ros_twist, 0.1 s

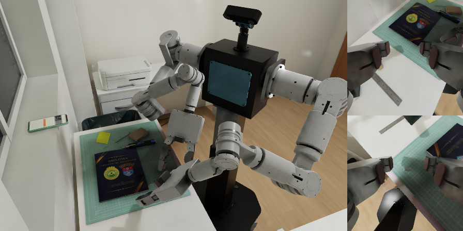R 434 -31 75, 59 17 -79, 24 -97 -3, 101. L 603 -8 114, 9 -66 -74, -99 -11 -2, 101. Base. Head 0 46. Camera 1052 519 957, -62 -55 -56, -66 75 0

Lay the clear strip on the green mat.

finished: true
